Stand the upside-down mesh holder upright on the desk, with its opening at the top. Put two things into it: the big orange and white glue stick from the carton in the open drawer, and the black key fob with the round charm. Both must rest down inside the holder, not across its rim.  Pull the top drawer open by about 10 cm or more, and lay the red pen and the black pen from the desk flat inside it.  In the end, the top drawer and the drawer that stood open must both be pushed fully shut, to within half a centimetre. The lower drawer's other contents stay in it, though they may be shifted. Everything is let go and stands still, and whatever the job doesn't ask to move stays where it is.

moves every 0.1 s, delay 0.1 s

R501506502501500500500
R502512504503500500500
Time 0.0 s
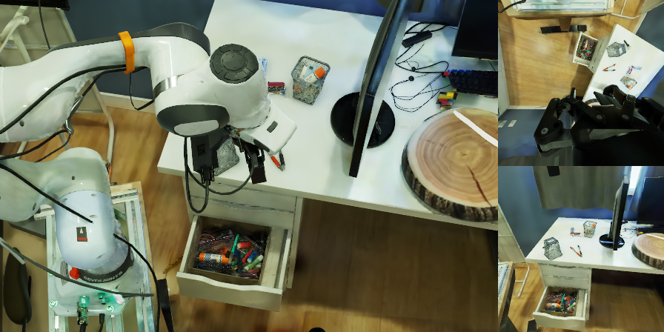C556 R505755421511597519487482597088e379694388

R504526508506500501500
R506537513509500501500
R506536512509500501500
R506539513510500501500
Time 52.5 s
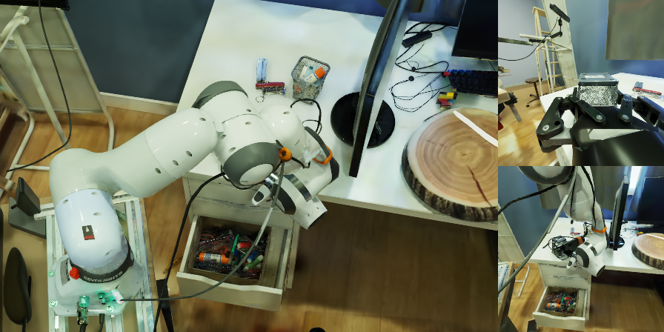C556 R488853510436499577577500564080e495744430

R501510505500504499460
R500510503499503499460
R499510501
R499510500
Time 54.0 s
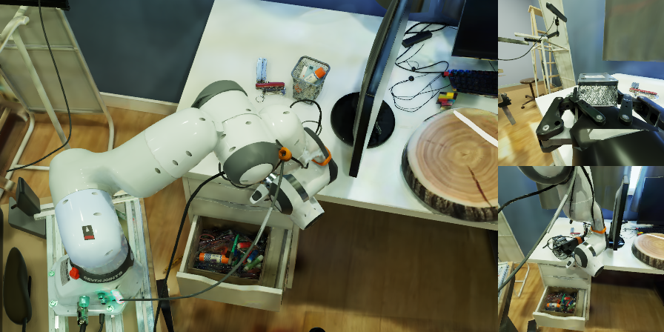C556 R489852512439499579579498561080e494743429

R506458495508500489490
R505461494507500491490
R503466493505500493490
R501474494504500496490
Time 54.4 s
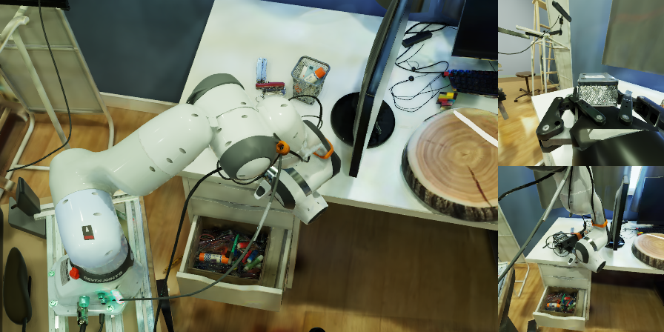C556 R491846512439500579578486560080e493737429

R499481494502499498490
R499485495
R499487496
R499487496
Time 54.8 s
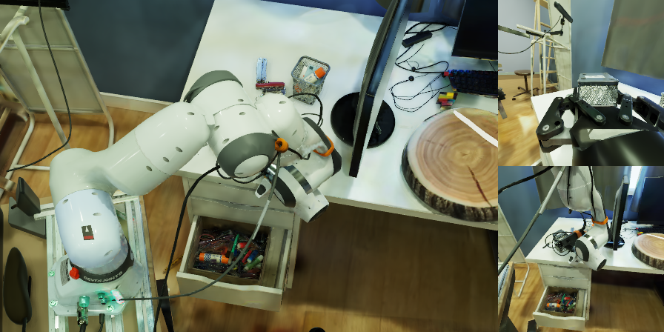C556 R491843511439501579578483560080e492734428

R499487496
R499487496
R499489496
R498493497
R498497497
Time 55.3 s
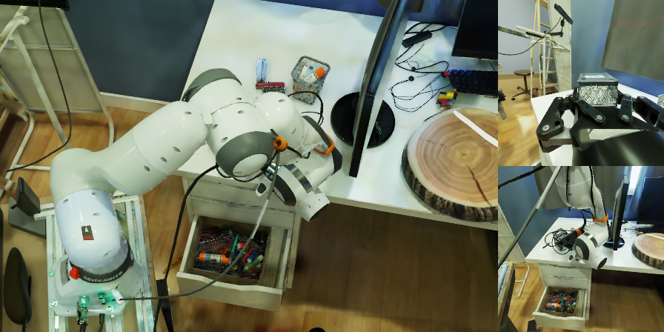C556 R492840511439501580578482560080e492732427

R498500498
hold
hold
hold
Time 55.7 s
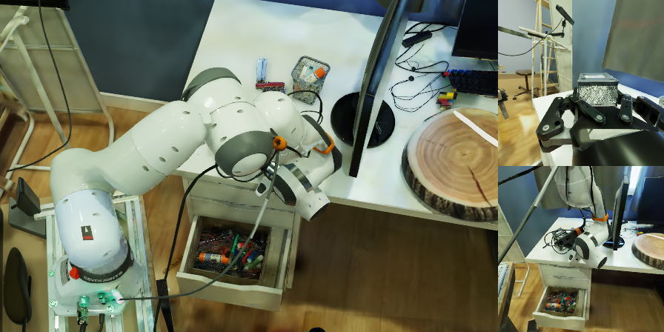C556 R491840510439501579577482561080e491731427

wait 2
R510501498502502499490
R519502494502504496490
R533502490503508493490
R544503487504510490490
R544504487503510489490
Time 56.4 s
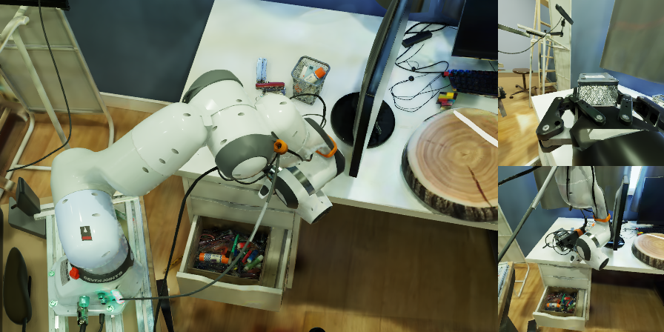C556 R495840508441501581579479558080e492731425

R547505488503511488490
R549505489503512487490
R545505492503512488490
R547506492502512487490
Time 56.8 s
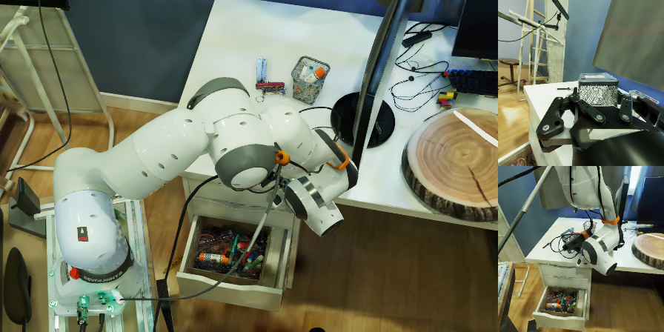C556 R507840502449503586581468550080e494731420

R549507491502513487490
R546508492501512488490
R543508493501511488490
R540508494501511489490
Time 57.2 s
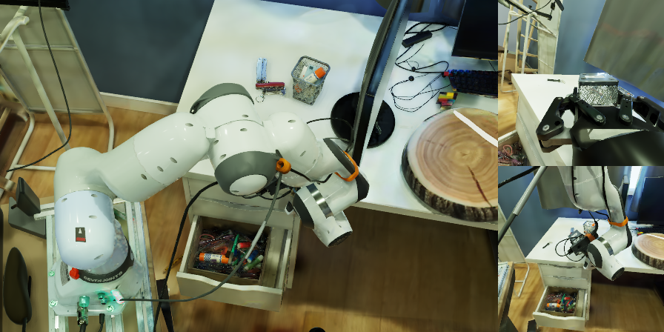C556 R520840498458505591581458540080e495731416

R530508498510507470490
R521508501518503452490
R513509503523500437490
R510510505525499432490
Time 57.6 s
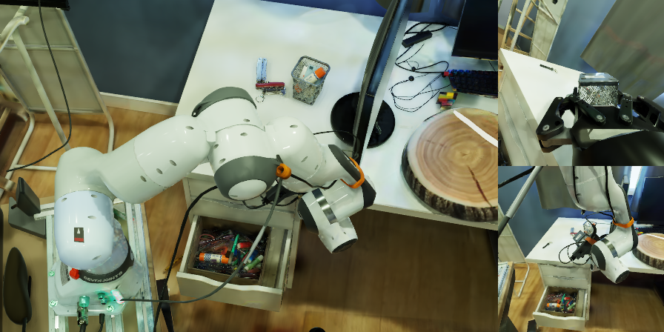C556 R525839496463506593561426529080e495731414

R509510506518500448490
R509509506519499446490
R509508506522499440490
R508507505525498432490
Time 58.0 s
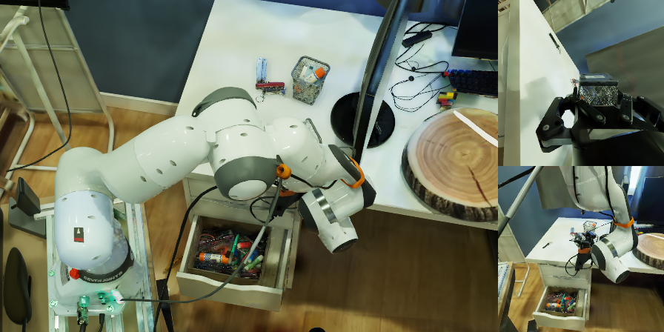C556 R525840496463506593509401510080e495731414

R508507505526498430490
R508508504519499446490e503504492
R507508503520498445490e503503491
R505508502521497439490
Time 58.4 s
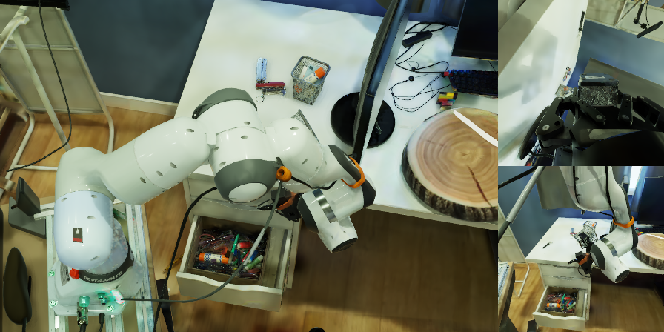C556 R526840497465506593456411489080e495731413

R504508502524496431490
R504508502526496427490
R502519502520497443490
R502529502513498460490
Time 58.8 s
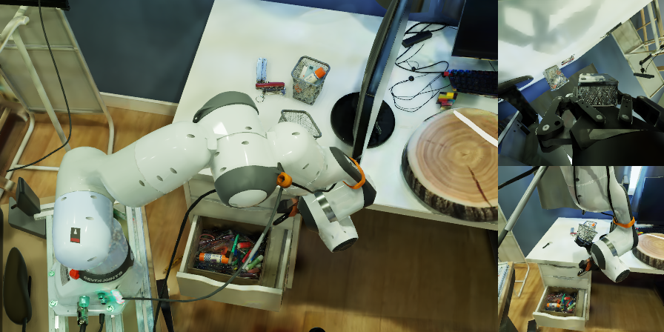C556 R527840497465506594414459471079e496732411

R502541502508499474490
R504546502506500481490
R505545503504500485490
R507541504503500487490
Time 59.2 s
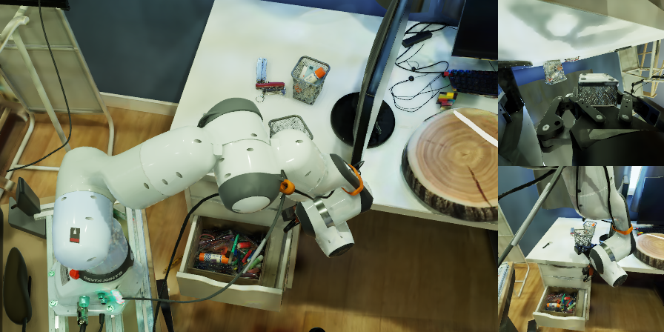C556 R526848496466506594407486467079e498736410

R507534504502500489490e509531493
R508528504502500491490e508527491
R508523504501500493490
R509521502501500494490
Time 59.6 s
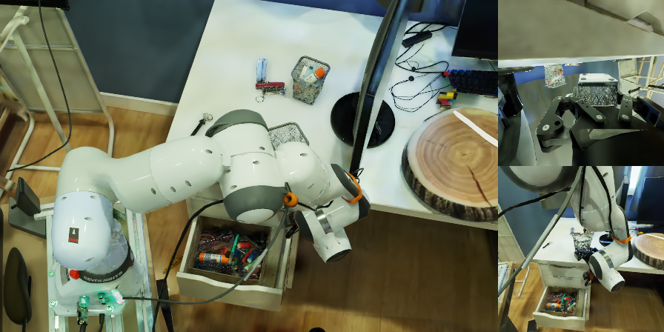C556 R525855497466506594406494466079e500743409

R507521502500500494490
R506521503500500494490
R505521504500500495490e504518494
R504519504500500495490e504517493
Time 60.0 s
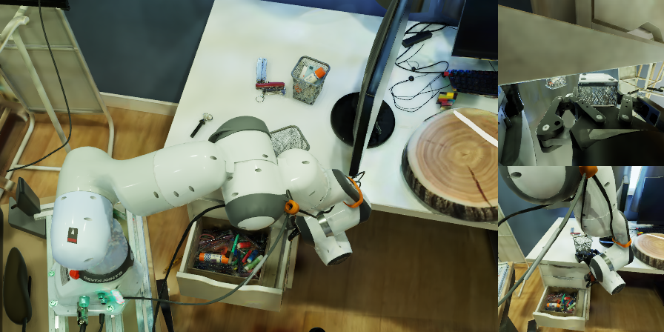C556 R526858496465506594406497466079e501747408

R505516503500501496490
R506513502500501496490
R505512502499501497490
R504511503499501497490
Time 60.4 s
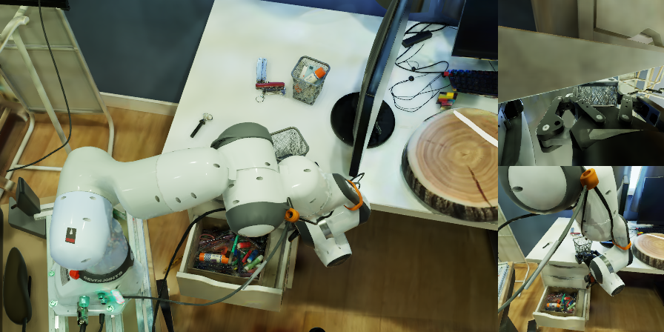C556 R526860497466506594406498466079e501749406

R504511503499501497490
R503509503499500497490
R502507502
R501504501
